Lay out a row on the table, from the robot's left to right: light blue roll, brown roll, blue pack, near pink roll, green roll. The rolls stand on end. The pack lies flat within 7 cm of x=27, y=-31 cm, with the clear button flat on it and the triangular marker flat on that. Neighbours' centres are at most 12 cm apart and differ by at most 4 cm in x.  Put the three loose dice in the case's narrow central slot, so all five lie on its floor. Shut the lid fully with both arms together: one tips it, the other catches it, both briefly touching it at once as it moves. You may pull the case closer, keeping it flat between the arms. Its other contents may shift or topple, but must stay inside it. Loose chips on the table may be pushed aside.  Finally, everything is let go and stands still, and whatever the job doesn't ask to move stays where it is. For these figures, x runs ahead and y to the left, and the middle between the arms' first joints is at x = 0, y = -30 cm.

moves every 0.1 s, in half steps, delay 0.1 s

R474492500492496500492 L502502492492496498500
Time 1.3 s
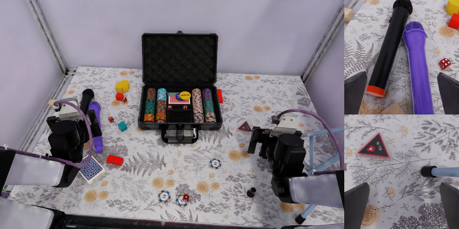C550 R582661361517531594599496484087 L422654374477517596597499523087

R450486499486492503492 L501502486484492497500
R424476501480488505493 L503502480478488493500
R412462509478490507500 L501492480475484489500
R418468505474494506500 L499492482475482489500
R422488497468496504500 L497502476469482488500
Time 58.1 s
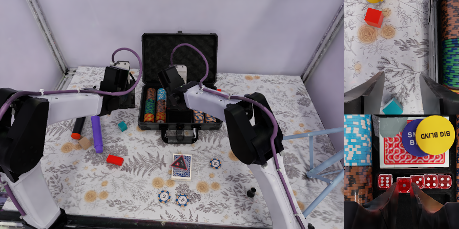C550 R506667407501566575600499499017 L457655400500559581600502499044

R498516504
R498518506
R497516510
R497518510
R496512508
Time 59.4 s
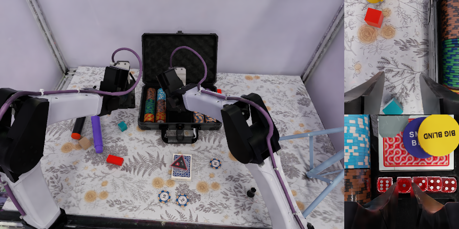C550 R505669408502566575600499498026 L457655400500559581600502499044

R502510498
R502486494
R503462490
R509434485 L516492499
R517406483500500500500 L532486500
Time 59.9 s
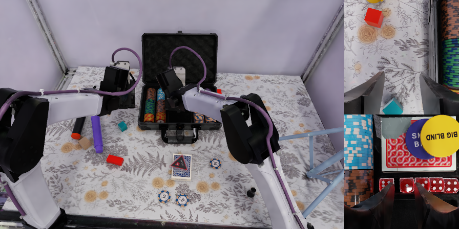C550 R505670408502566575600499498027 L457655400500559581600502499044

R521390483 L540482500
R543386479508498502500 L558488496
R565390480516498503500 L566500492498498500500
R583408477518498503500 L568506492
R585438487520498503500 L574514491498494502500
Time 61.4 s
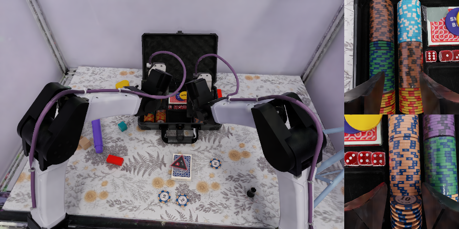C550 R527667399504560580600497497044 L487658401502557582600501497044

R498448508508496506500 L518514499
R500452506508496504500 L520512501504496500500
R500452506508496504500 L518508501504496500500
R500454506508496504500 L514502503506496500500
R500470504504498502500 L508498502506496500500
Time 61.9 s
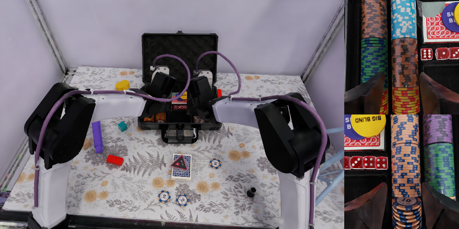C550 R527661400502557582600499498044 L490660400501558582600502497044

R500492500 L506498502506496500500
R500508498 L504498502504496500500
R500512498 L504500502504496500500
R500512498 L504500500
R500512498
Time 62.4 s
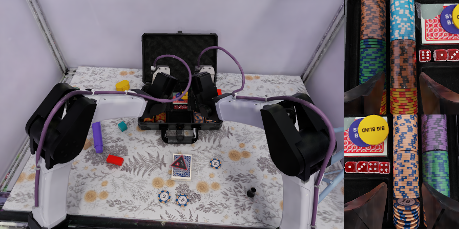C550 R527659401501556583600500499044 L490660401500556583600502498044

R500512498
R500510498
R500510498
R500510500
R500510500
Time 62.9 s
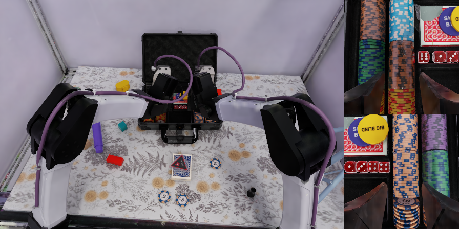C550 R527659400501556583600500499044 L491660401500556583600502499044

R500508500
R498506502
hold
hold
R498494502
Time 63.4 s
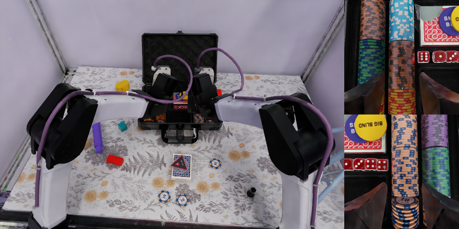C550 R527661400502558582600499499044 L491660401500556583600502499044

R498492504
R498492504
R498492502
R498496502
hold
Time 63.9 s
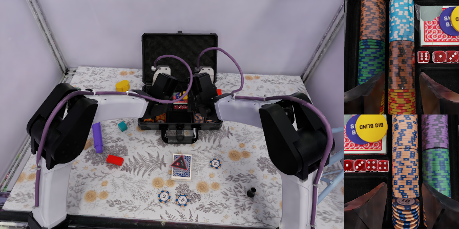C550 R527660400502557582600499499044 L491660401500556583600502499044

hold
R500512502 L500518500
R500524502 L500534498500498500500
R500534502 L498544500
R500542502 L498550496
R502546498 L494548496
R504548496 L496542496
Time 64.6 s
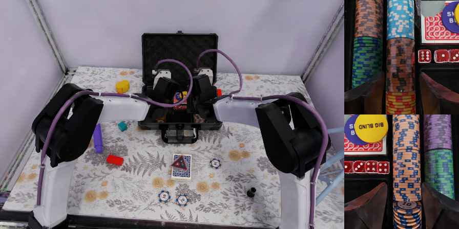C550 R527663402501557582600500498044 L491666401500556583600502499044

R506552494 L496538498
R506552494 L496538498
R506540494 L496530496
R504530492 L494520496
R503528490 L494518492
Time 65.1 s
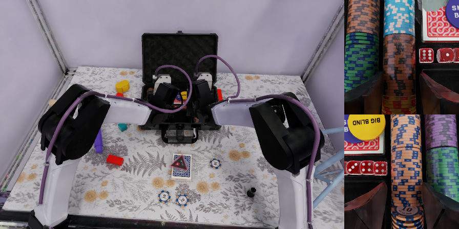C550 R527667402502556583600499498045 L491669402500555584600501500044

R503528488 L494518492
R501528488 L494518492
R501526488 L494518492
R501524490 L494518492
R500512494 L494518492
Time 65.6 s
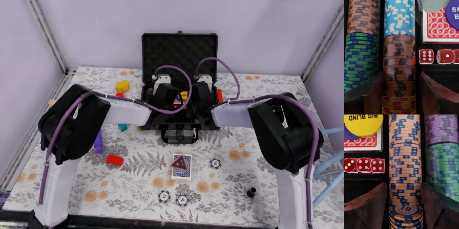C550 R527669401502556583600499498045 L491669402500554584600500500044

R502512494498498500460 L494518492494500502460
R502512494496498500460 L494518492494502502460
R498512492496496500462 L497518490492502502461
R498512492496496500462 L499518490492502502461
R498512492496496500462 L499518490492502502461
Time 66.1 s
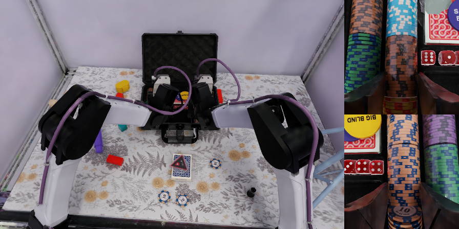C550 R528669402503555584600499497039 L491669402499553585600501501039

R498512492 L497516490492502502490
R498490500498496500490 L498496498496502502490
R498468508502498500490 L498476506500502502490
R499440512 L499448510
R499412516500498500490 L499422514
R499376514494498500490 L499386514494502502490
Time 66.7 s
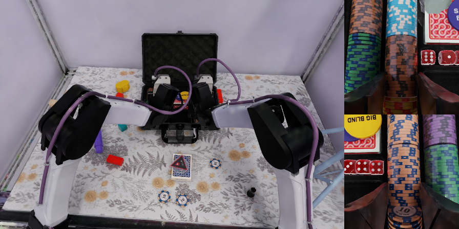C550 R528669402503556583600499498039 L491669402498555584600502501039

R499342514494498500490 L499352514494502500490
R495348516 L499356516
R499358518510502505490 L501364524511498491490
R508350506506504508490 L499342518511494487490
R508366506508506507490 L501348518513494487490
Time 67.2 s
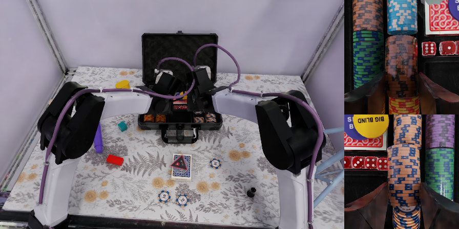C550 R527663400502567574600496502039 L490666400497566575600507498039

R507366514515506509490 L505352516515496487490
R509344509511510509490 L503338510513496487490
R509354511513510509490 L503344514515496487490
R507358518517510511490 L503350516519496487490
R515378489505512512490 L496358496511492485490
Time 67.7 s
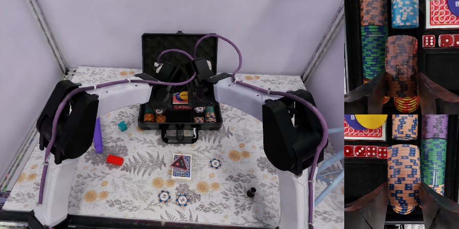C550 R527654399502572570600496501039 L490659397496574568600509497039

R525396454489516509490 L490360475501488484490
R524394460493514508490 L497354486507488482490
R517390483505512510490 L504354506519490481490
R512396499515510509490 L507366520527492480490
R517402481503514510490 L500374500517490481490
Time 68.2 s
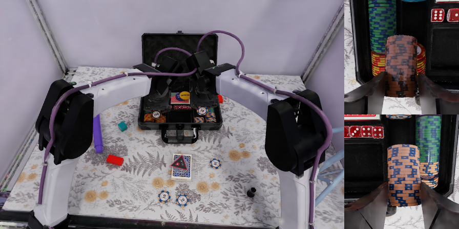C550 R529654391505582558600495499039 L487658389492583556600510500039

R522400459493516510490 L497374478505488482490
R520400463495516510490 L499372482507488482490
R525412446487520511490 L498378468501484480490
R528422430481526511490 L495390454495480480490
R525426420475532512490 L494398438489476481490
